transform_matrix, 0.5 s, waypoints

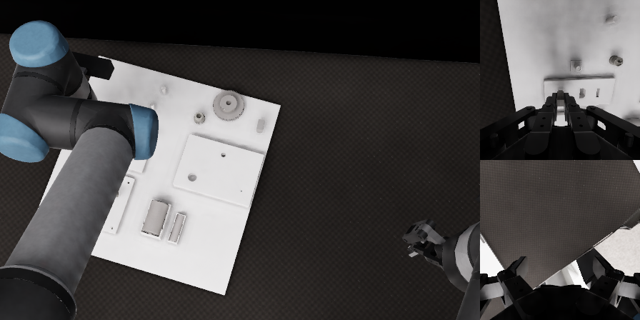R 328 -247 310, -1 -1 -100, -64 -77 1, 85. L 585 302 54, -16 -8 -98, -24 -96 12, 9. Camera 239 20 1111, 28 1 -96, 4 -100 0
right matrix: 0.771 -0.636 -0.011 0.328 -0.636 -0.771 -0.009 -0.247 -0.003 0.015 -1.000 0.310; gripper: 0.085
left matrix: 0.958 -0.239 -0.158 0.585 -0.254 -0.964 -0.081 0.302 -0.133 0.117 -0.984 0.054; gripper: 0.009

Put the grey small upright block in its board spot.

left matrix: 0.956 -0.240 -0.167 0.583 -0.257 -0.963 -0.086 0.304 -0.140 0.125 -0.982 0.046; gripper: 0.000
